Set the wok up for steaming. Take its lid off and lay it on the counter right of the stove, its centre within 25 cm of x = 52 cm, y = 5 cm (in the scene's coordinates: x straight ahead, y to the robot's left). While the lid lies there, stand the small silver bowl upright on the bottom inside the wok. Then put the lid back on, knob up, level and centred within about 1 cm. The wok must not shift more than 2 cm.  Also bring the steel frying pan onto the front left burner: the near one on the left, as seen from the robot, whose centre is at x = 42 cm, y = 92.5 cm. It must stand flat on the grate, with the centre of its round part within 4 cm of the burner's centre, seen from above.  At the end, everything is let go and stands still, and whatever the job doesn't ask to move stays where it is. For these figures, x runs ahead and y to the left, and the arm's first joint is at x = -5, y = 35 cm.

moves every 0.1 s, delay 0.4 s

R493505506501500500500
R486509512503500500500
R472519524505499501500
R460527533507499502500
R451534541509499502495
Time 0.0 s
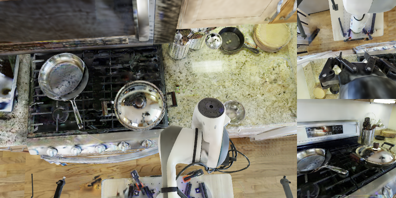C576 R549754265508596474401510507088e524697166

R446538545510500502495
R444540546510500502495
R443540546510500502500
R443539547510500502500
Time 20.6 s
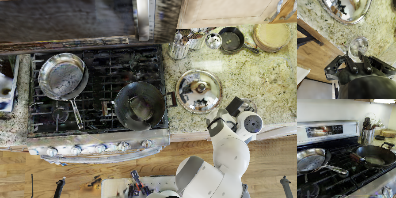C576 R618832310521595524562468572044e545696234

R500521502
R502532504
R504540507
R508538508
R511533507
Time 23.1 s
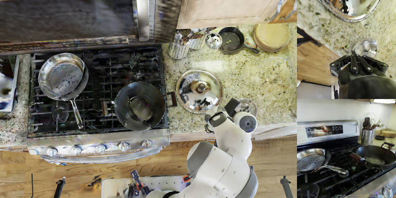C576 R620850313521595525562467572003e555706246

R499499498
R499499498
R499499498
R499499498
R499499498
R499499499
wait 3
R499499501
R498488501
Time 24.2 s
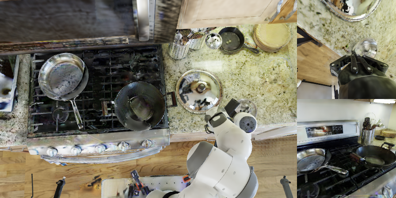C576 R620850312521595525562468572003e555706245

R497476501
R487455502
R478438503
R465425503
R455418501
R443423498
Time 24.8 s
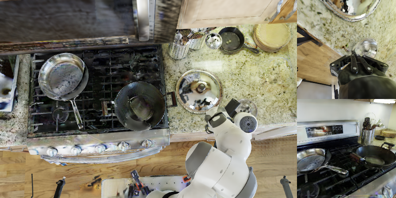C576 R620846312521595524561468572003e551703243

R434430495501500501497
R424446494501492501497
R419458495501483500497
R415473496501479500497
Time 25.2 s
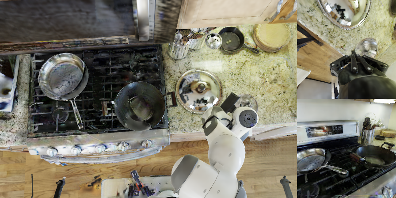C576 R610825314521595524561468573003e541694230

R413482497501477499497
R413488498501476499497
R415491499501476498497
R417492500501476498497
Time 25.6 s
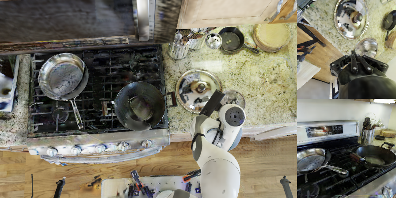C576 R586812313516595526552469580003e534688210

R418491501501475498497
R418491502502475498497
R417491503502476499497
R417491504502476499497
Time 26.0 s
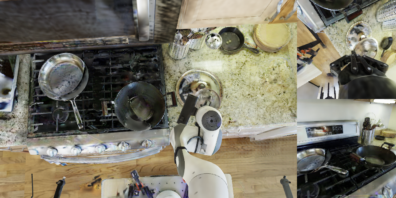C576 R558811312509595529532469590003e531688199

R416492505502476499497
R416493506501476499497
R416495507501476499497
R426505508501477499497
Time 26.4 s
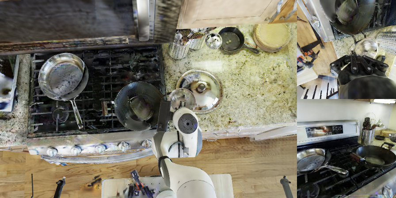C576 R528811311501595531506469595003e531688194

R436514511501478500497
R453532514502485500497
R465547517502491499497
R479556518502496499497
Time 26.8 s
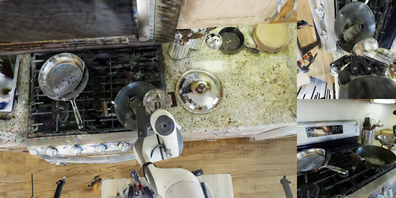C576 R506811309494595531485469594003e530688196

R487559516
R492551515
R494542515
R493529515
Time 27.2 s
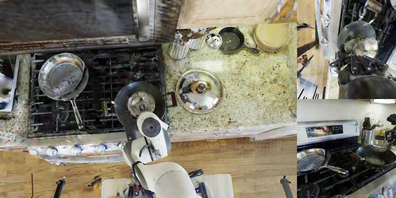C576 R494823309491595530474469591003e526688208

R493521516
R492514516
R493510516502498500497
R494507515502498500497
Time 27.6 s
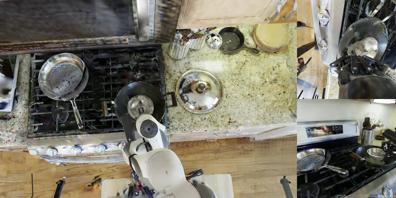C576 R494835309491595529474470592003e520690221

R495505515503498500497
R496503515503499500497
R496502514
R496502513
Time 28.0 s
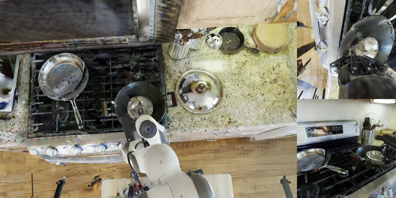C576 R493839309491595529474470592003e518691226

R496502512
R496502512
R496501511
R498501508
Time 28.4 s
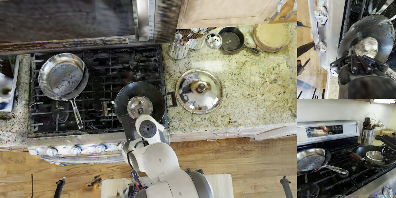C576 R493840310491595529474469592003e517692228

R499500505
hold
hold
R500500498
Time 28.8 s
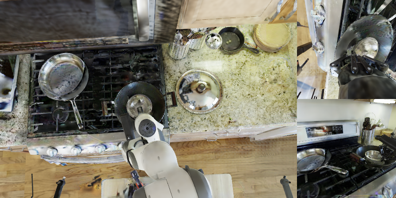C576 R492840313491595531473468591003e516692229

R500500498
R500500498
R500500498
R500500498
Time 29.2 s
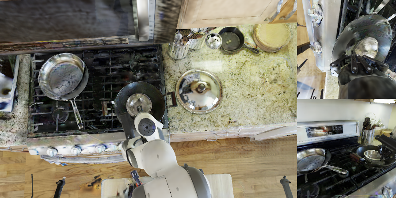C576 R492840313491595531473468591003e516693230

R500500498
R500500498
R501500498
R501500498500500501521
R501499498500500501520
R501499498500500500518
R502498500500500500509
R502488497
R502478493
R504459486
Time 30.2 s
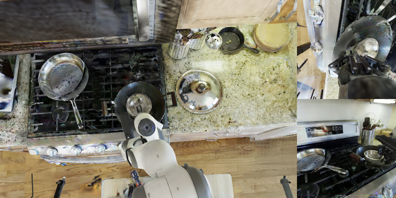C576 R492840313491595531473468591023e516693230

R506443480
R514436480
R520434481
R532445490497502498507
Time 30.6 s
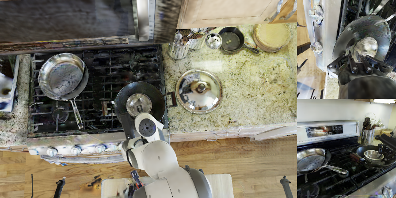C576 R492837312490594531473467590023e519691224

R541457498495502495507
R555473514493502493512
R564485528491503491508
R571494540490503490513
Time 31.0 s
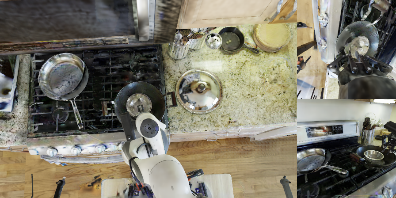C576 R495820309490595531474468591026e525688208

R574499546489504489508
R575503550488504489513
R575506552487504489508
R576507553487503489513
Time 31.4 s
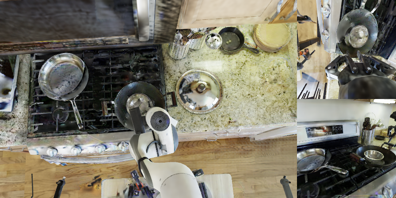C576 R511812314496597526475474593041e529688202

R577507554487503489508
R577512554487503489512
R576517553488503489506
R571525550491502491500
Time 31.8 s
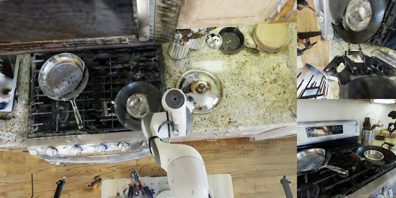C576 R532812326505599516477485596057e528689214

R566531546493501494500
R553530537495501496500
R541527530496501498500
R527519523497500498500
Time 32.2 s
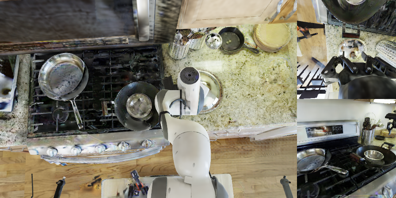C576 R553814340513599508479495598068e528693232

R518513519
R511508513
R507505509
R506503506
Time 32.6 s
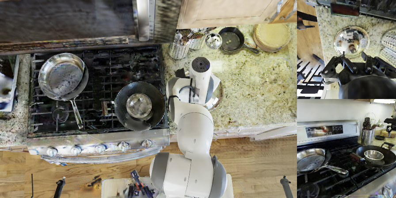C576 R567823348516599504479499598068e529699245

R505502505
R505502504
R504502503
R503502501
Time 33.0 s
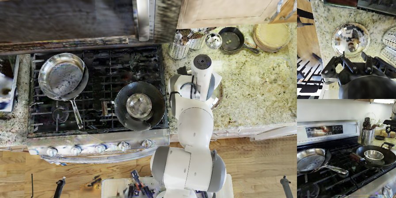C576 R568824350517598504479499598068e530701248

hold
hold
hold
hold
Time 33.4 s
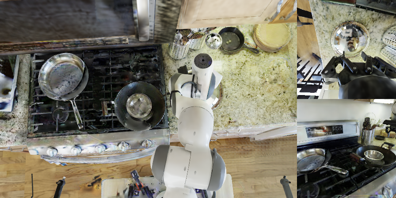C576 R569824351517598504479500598068e530702249

hold
hold
R502510500
R504521500
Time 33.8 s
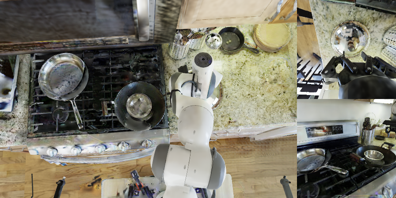C576 R569825352517598503479501598068e530703251

R507535501
R510544503
R510543505
R508538506
R505528507
R503520508
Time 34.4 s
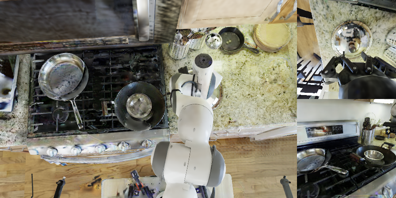C576 R570831350517599501480502598068e530705253

R501514508503500500495
R500510508503500500495
R500508507
R500507507
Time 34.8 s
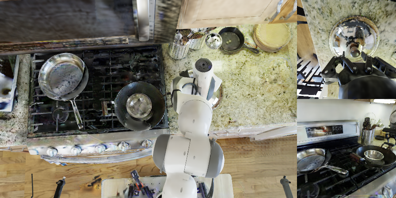C576 R573841350517598501480503598068e531709258

R499505506
R499503506
R498502506
R498502506
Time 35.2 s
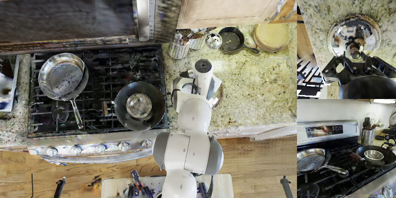C576 R573844351517598501480503598063e531711260

R498501505503499501460
R498501504502499501460
R499501501501500501460
R500500500501500500460
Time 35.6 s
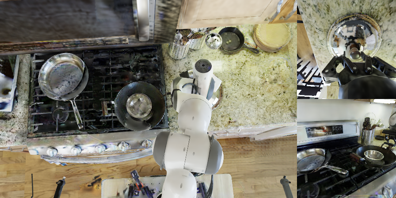C576 R573844351517598501480502598063e531711260

R499500499500500500460
R499500499500500500460
R499500499500500500460
hold
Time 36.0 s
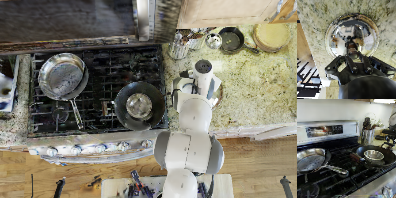C576 R573844352517599503480500598041e532711260

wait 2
R499489499
R499478499
R499455499
R499433499
R499413497
R500401495
R495405491
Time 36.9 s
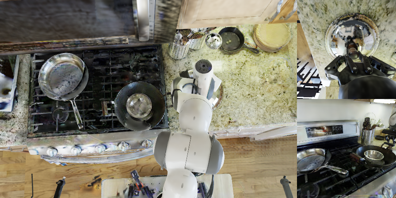C576 R573843353517599504480500598041e532709258

R491414488
R481435484498493498490
R474451483498487497490
R461468478497479497490
